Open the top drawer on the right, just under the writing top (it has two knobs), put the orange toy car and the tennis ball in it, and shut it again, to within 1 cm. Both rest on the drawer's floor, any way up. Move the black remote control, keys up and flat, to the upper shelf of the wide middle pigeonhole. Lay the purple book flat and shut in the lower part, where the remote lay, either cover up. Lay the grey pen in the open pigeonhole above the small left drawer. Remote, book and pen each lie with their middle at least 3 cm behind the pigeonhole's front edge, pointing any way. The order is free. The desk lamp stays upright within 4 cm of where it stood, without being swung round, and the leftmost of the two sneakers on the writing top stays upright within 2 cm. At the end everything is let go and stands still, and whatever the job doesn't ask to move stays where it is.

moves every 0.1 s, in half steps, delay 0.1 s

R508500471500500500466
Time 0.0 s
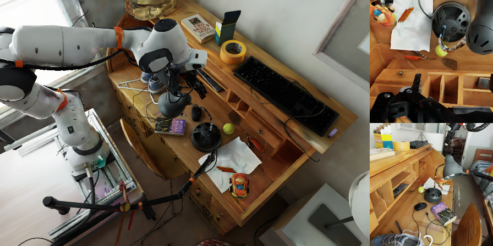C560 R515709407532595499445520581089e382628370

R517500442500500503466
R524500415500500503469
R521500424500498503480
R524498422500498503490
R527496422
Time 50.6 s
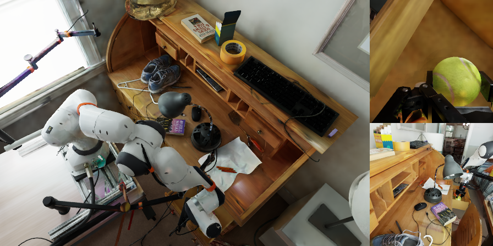C560 R514849327480584551529456585062e463704342

R504518505
R501514502
R500508500
hold
hold
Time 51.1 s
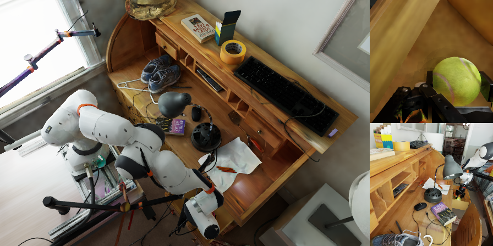C560 R514851328482583553529453583062e463706341

R501496502
hold
R497498500
R496498501
R494498499
R494498499
R496498501
R494498499
R494498499500500503514
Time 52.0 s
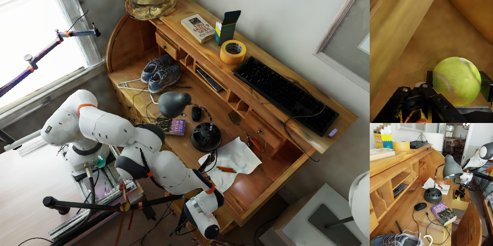C560 R515851328483583553528453583062e463706341

R494498499500500503514
R496498501500500503514
R496498501500500503508
R508458477498498501500
R518420454497498500500
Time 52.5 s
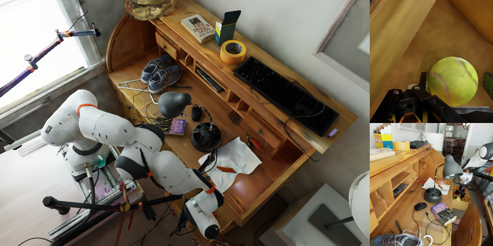C560 R515851328482583552528453584076e462704340

R525382434496494498500
R528356424494494495500
R522348423493490490500
R512350426491488484500
R486370418490482480460
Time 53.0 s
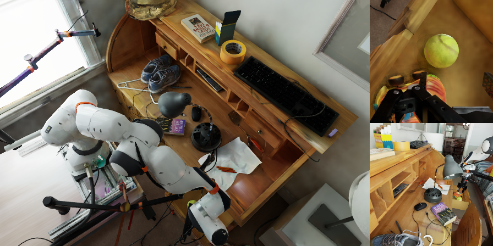C560 R522829313484588545521458588076e460694340

R464386409489480478460
R446428411492482479460
R438466414493484480460
R434494422494486482460
R453504448498490487460
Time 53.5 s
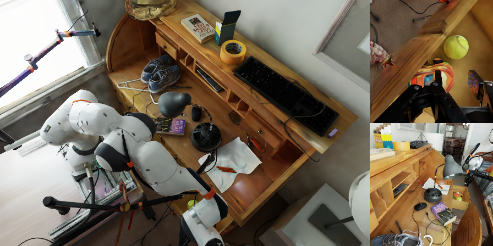C560 R515815295490592538508462592031e455681337

R458518451498492487469
R462526449498492487480
R460536440496490485490
R471532452499492488500
R482554459499494488500
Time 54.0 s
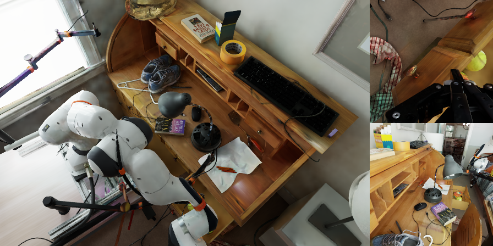C560 R506819285493593536502464593000e452682332

R492574466498496491500
R500592467499496488500
R509578476500496490500
R524572485500496490500
R538564491502498489500
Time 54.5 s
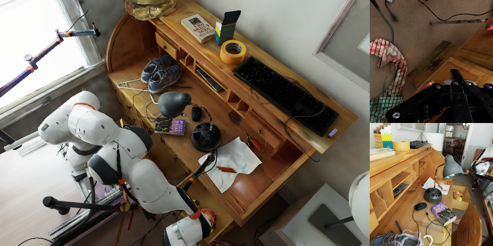C560 R501831282493593535499465594000e452688329

R555542506502498489500
R563524518500500490500
R568512524500500490500
R569506528500502490500
R570506533500504490500
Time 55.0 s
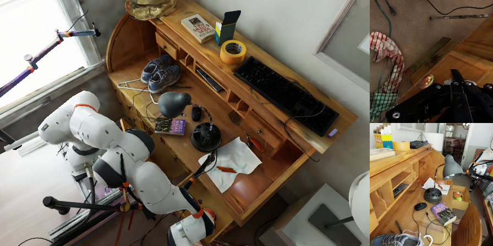C560 R509834286495593536495464593000e453692329

R569508536501506492500
R583508548502508489500
R598506561505510486500
R600506563505510486500
R606506568506510485500
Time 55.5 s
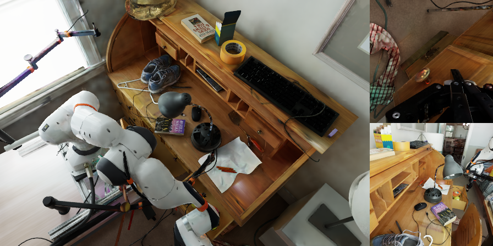C560 R517834293497593536494464593000e455693331

R609506568505510484500
R601504561506512485500
R602504563506512485500
R601504561506512485500
R596504558506510485500
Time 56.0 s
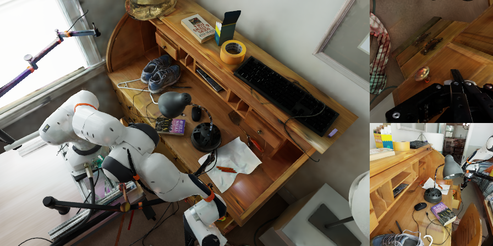C560 R529834303502593537493463593000e458694334

R580504543506510485500
R573504538505510486500
R567504532506510488500
R563504530504510489500
R562504529504510489500
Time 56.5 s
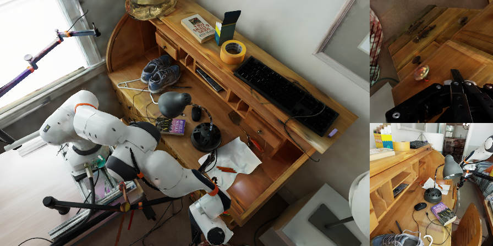C560 R537834309506592539493462592000e459696336

R559504526504510489500
R558504524504510489500
R555504524504510489500
R554504522504510489500
R554504522504510489500
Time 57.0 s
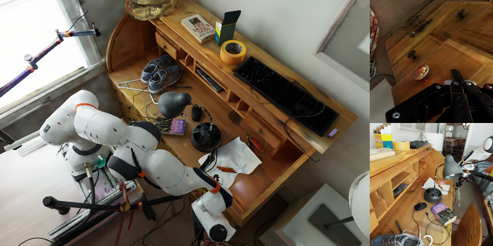C560 R540834313508592539492461592000e460697337

R550504517504510492500
R545504514504510492500
R541504512504510492500
R537504510504508492500
R537504510504508492500
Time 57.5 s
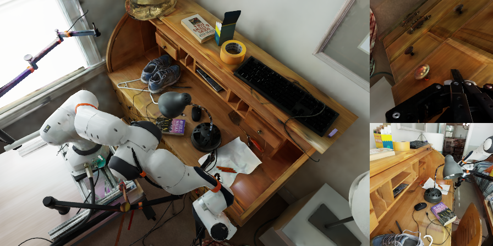C560 R542834314508592539492461592000e460698338

R537504510504508492500
R533504508502508493500
R525502506501506494500
R514502502
R511500504
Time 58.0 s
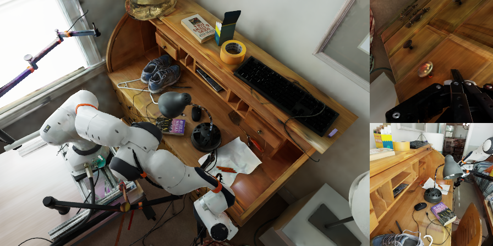C560 R546835314512591540495460592000e460699338

R508498507
R508496507
R508496507
R508496507
R508496507
R508496507
R508496507
R508496507
R508496507
R488458484498496504500
R470420463495492506500
R453378458492488509500
R432346456490486513500
R420376470491486514540
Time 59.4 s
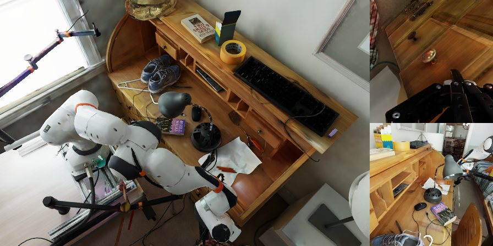C560 R549824309514592537493463593000e459693338

R405372484489486518540
R395370494486486521540
R391354502482486523540
R400384503486488521531
R399374506484490519521
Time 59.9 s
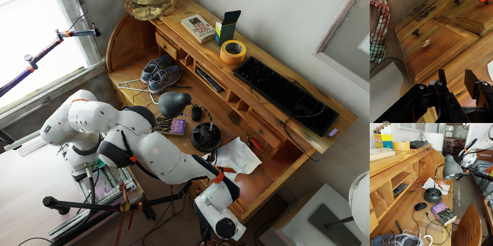C560 R546802307510595531488470595042e455676343

R395370507484490519511
R398400501489492518500
R400386503486492518500
R395374507484492519500
R391356512482490519500
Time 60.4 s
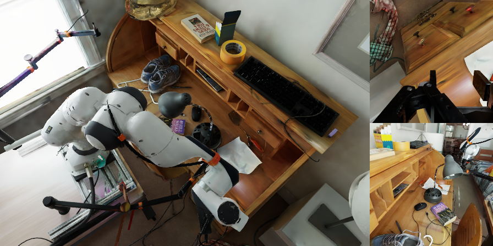C560 R541782309506597523485478596054e449660350

R401388512486492518500
R391386522486492515500
R382386526485492516500
R364382539482492516500
R377410533486494515500
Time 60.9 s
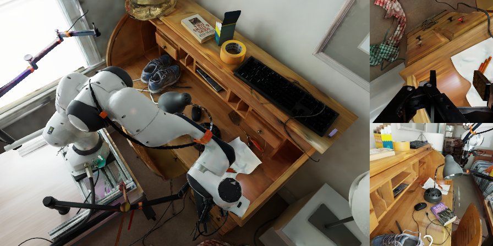C560 R535760314503599515481486597054e438647358

R368410544487494512500
R364430545487494512500
R360440547487494512500
R358446551488494511500
R376462538490496510500
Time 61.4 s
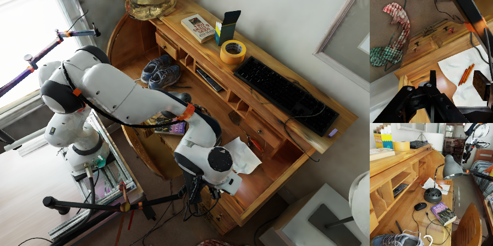C560 R525745324501600508477492597054e423636366

R376472538492496509500
R374480542492496509500
R370482550490494507500
R384486539490496507500
R385490544491496504500
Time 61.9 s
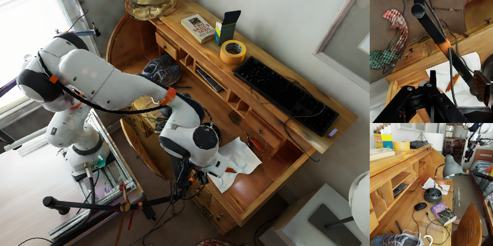C560 R513740334500600505475495597054e409631371

R383496548491496504500
R378500554491494504500
R393504541491496502500
R394504542491496502500
R391508545491496502500
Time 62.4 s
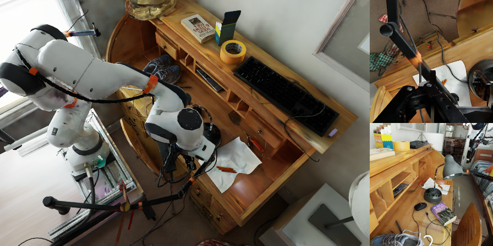C560 R503738345500600504473496596054e396628375

R385510554491494502500
R397510540491496502500
R397512543490496500500
R396512545490496500500
R392514553490494500500
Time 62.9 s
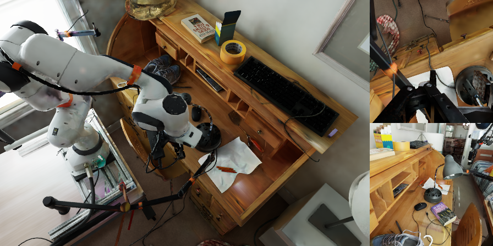C560 R493737356500600503471497596054e383628377

R404514539490494500500
R406516541490496500500
R404518545490496500500
R400520553491494502500
R410518540491496502500
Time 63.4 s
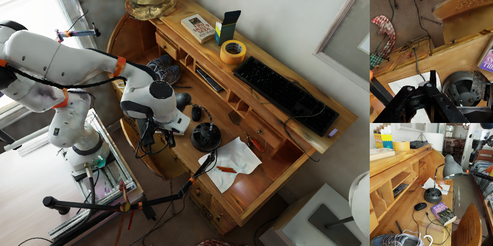C560 R483738369501600501468500595054e370630379

R410518543494496502500
R409520548494496502500
R404522559495496504500
R412522546496498505500
R412522549496498505500
